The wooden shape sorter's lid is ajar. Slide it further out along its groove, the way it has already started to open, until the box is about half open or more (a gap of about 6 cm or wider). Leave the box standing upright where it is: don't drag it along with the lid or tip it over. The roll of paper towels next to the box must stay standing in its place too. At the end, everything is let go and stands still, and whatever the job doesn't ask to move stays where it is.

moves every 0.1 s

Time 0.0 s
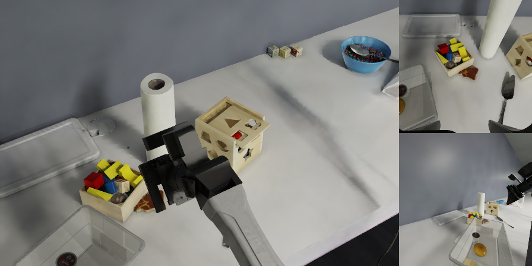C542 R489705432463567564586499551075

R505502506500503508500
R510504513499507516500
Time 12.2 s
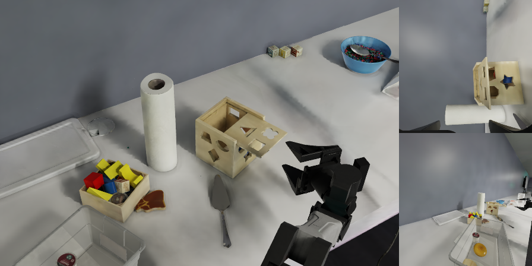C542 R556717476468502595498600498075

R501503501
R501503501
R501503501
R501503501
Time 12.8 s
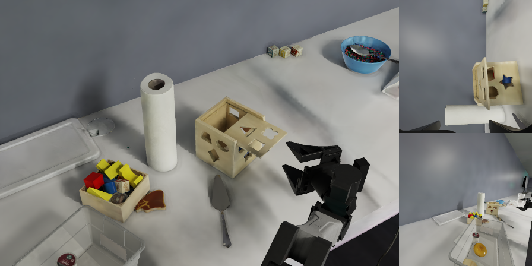C542 R556718476468502595498600497075

hold
hold
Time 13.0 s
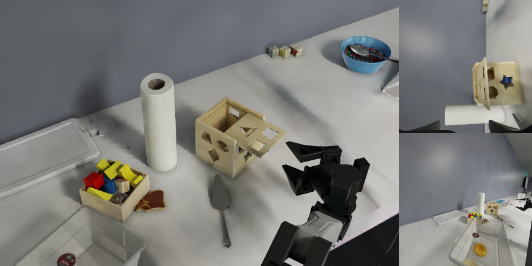C542 R556718476468502595498600497075

hold
hold
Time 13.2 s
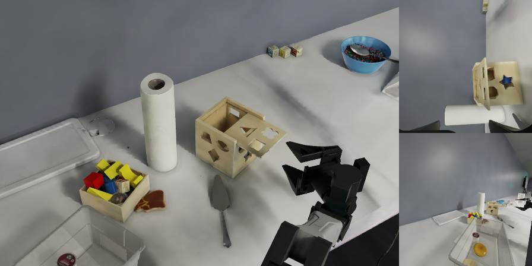C542 R556718476469502595498600497075

hold
hold
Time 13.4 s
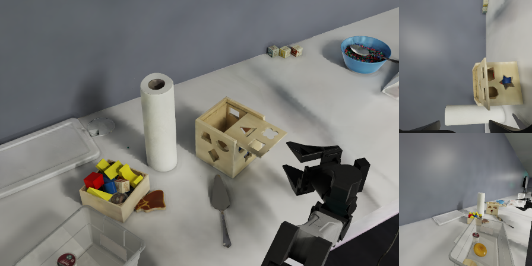C542 R557718476469502595498600497075

hold
hold
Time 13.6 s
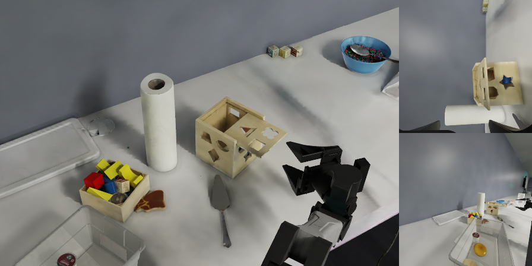C542 R557718476469502595498600497075

hold
hold
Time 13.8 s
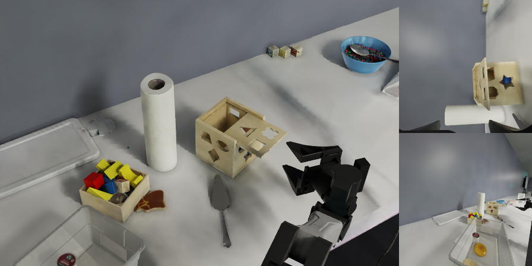C542 R557718476469502595498600497075

done
